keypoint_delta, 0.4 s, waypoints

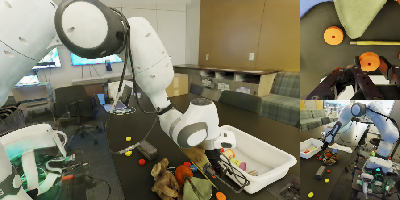R 245 491 500, 23 97 10, -36 -1 93, 34. Camera 552, -2 30 95, 100 6 0

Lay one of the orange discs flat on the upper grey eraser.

R369460589488498543506499477
